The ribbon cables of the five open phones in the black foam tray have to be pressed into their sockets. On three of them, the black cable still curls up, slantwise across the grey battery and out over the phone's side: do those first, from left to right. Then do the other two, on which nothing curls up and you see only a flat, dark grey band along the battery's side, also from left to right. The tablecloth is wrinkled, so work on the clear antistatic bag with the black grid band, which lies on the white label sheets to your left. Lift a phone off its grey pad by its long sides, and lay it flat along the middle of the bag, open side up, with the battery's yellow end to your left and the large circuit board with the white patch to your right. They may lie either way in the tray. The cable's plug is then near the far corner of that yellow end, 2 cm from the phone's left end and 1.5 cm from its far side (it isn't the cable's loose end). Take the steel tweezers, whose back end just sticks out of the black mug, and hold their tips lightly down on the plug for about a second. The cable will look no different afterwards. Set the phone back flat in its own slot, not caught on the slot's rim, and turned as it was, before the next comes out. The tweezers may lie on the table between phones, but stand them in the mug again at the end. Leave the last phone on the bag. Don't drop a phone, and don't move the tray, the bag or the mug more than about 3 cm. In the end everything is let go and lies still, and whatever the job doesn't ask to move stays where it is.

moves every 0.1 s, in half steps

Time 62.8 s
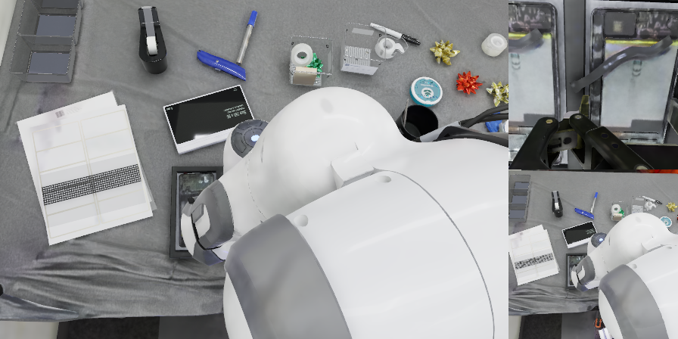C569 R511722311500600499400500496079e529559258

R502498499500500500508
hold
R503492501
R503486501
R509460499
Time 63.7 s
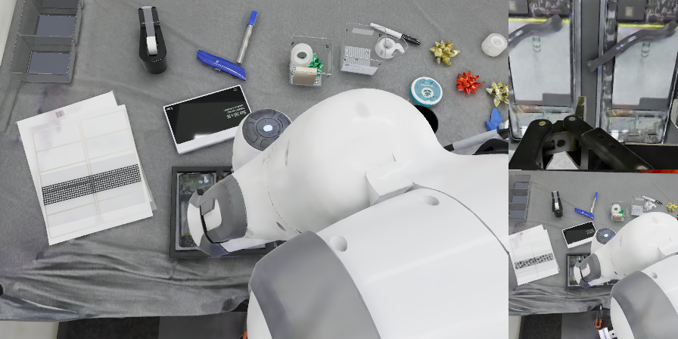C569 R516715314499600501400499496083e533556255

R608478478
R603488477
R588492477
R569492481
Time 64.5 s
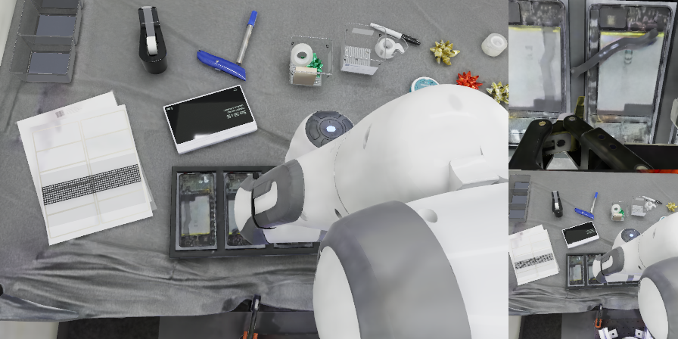C569 R536716313500600499400500496083e541555255

R508520490
R504520492
R503520493
R501522494
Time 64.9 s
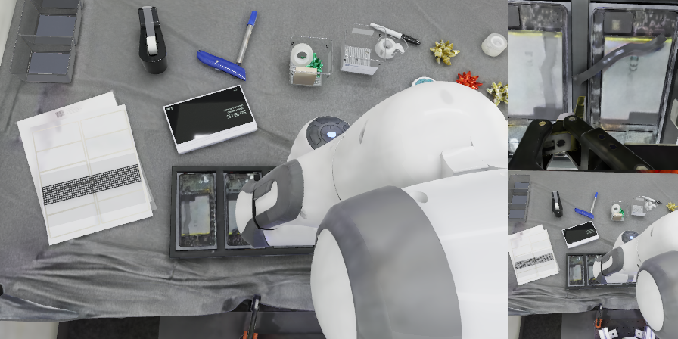C569 R537719312500600499400500496083e541556257

R501522497
R502520499
R500514500
R501508502
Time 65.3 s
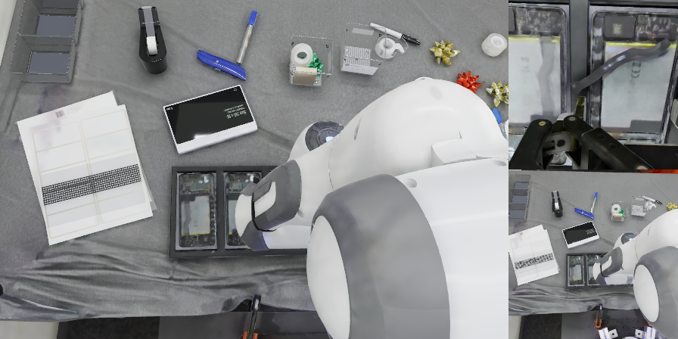C569 R537721311500600499400500496083e541558259

R499504503
hold
hold
hold
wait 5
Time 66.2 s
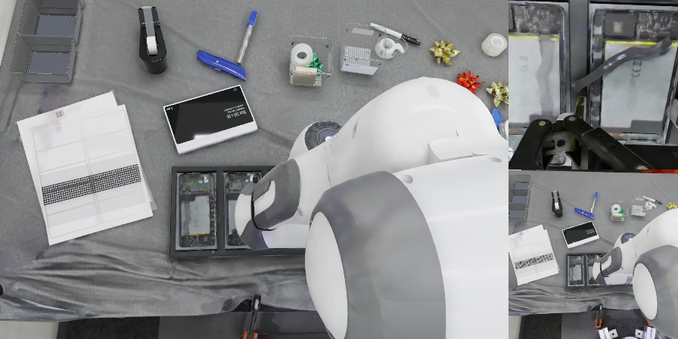C569 R537722311500600499400500496083e541558260

R500500500500500500460
R500500500500500500460
R500500500500500500460
R500500500500500500460
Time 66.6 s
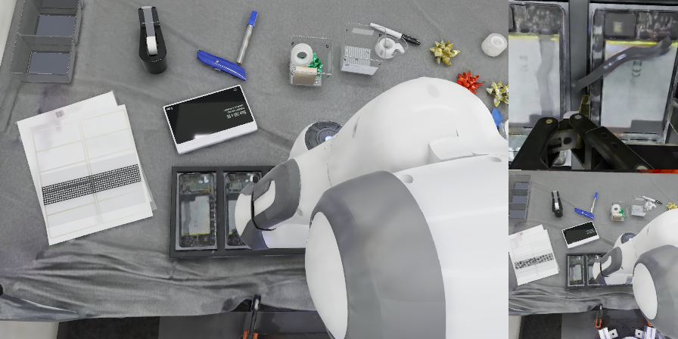C569 R537722311500600499400500496076e541558260

R500500500500500500460
R500500500500500500460
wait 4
R500498500
hold
R500474500500502500490
R500452500500504500490
R490428499500514500490
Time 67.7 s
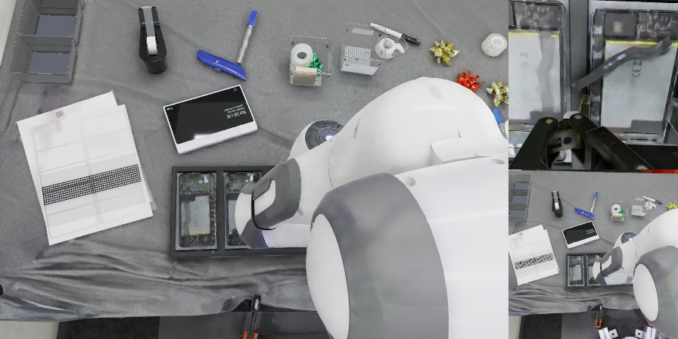C569 R537721312500600499400500496076e541558260

R479408497500526500490
R450416493497534499490
R422434487497536499490
R404458482496536501490
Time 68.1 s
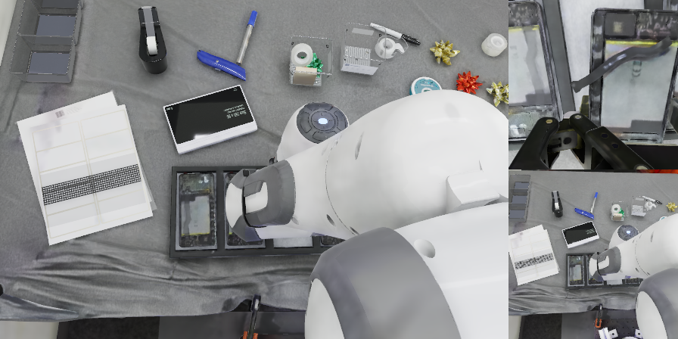C569 R530711315499600501401499510076e539553251

R398476481494534499490
R405486487494534499490
R407488494496536498490
R409490501496536498490
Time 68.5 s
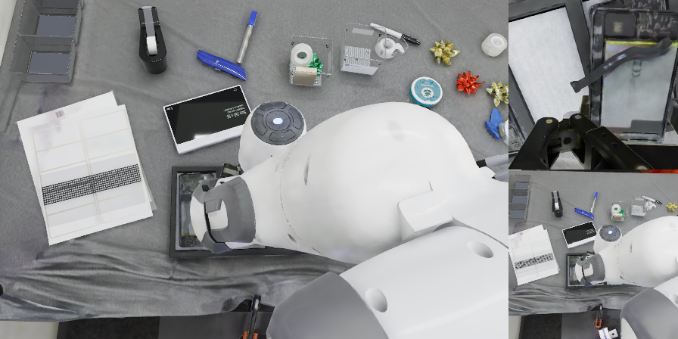C569 R517710314498600501403498523076e534552249

R408494503495536496490
R408498503493536497490
R407500504493536497490
R408500506495536496490
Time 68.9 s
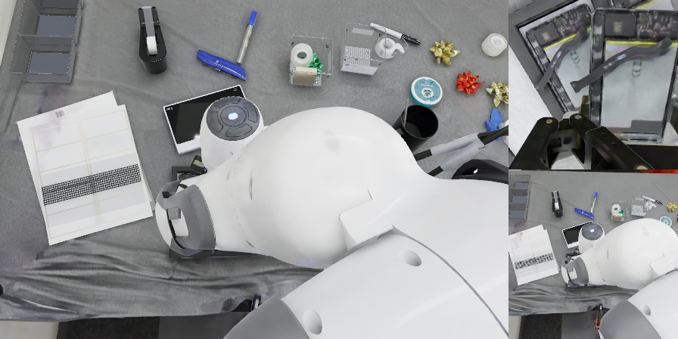C569 R500709315498600502409497540076e528554249

R408500506495536496490
R406500507495536496490
R408500506495536496490
R406500507494536494490
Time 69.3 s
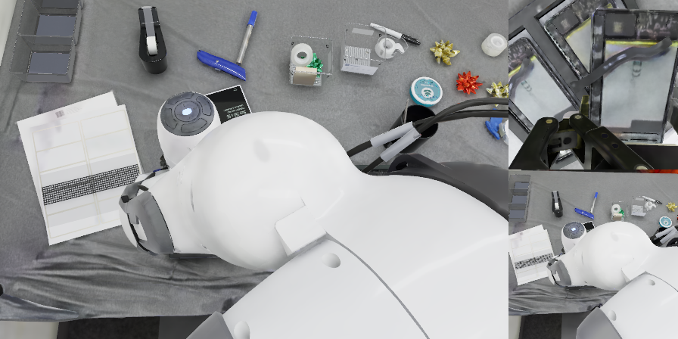C569 R486709316497600502416497554076e521556249

R406500507494536494490
R407498509494536494490
R407498509495536496490
R407498509497536495490
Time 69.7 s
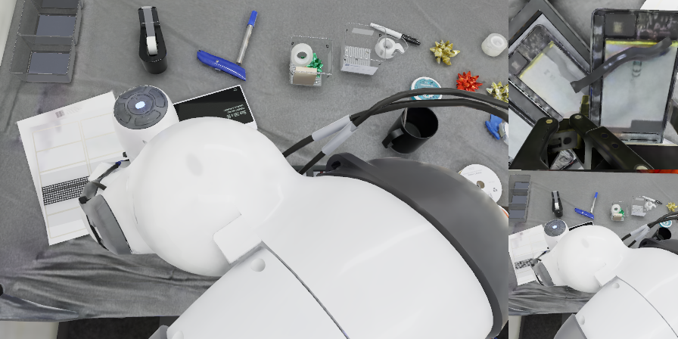C569 R471709317497600501425497567076e515559250

R407498509497536495490
R405498508496536493490
R405498508496536493490
R406498510496536493490
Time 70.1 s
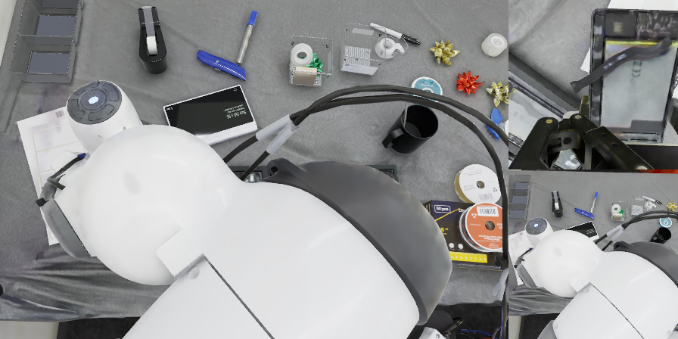C569 R457709318497600501437498577076e508563250

R405498513497536495490
R405498513498536494490
R405498513498536494490
R408510511497538492490
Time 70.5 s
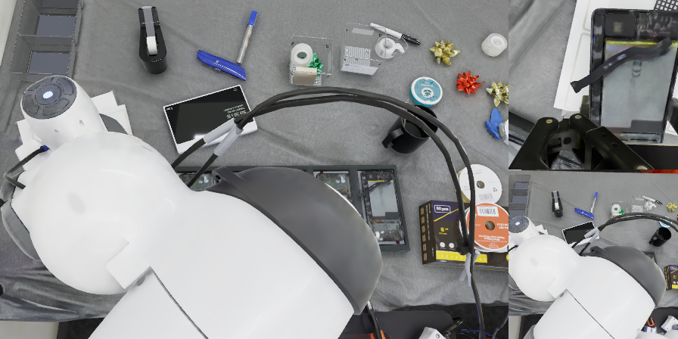C569 R444709319497600501448498585076e502568250

R416520511497538492490
R439520509498530494490
R465530509498526494490
R484532506498522494490
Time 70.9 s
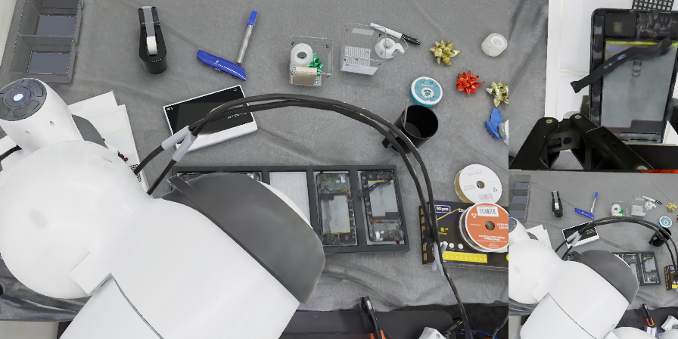C569 R433713320497600500461498592076e495575250

R496532505498520494490
R496526505498516494490
R495518503499514496490
R492510503502512496490
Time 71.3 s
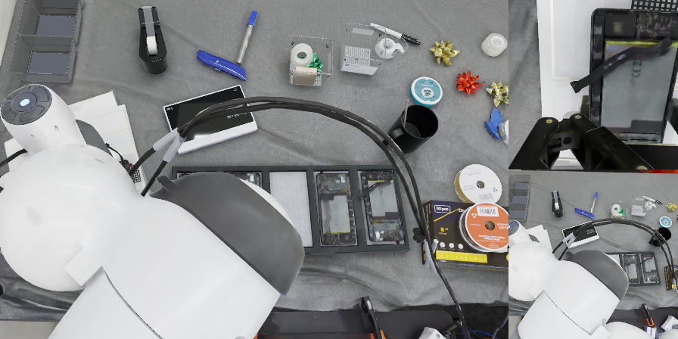C569 R434720320498600499467500594076e493579252

R492506503502510496490
R492506503502508496490
R492506506503506498490
R492508506503506498490
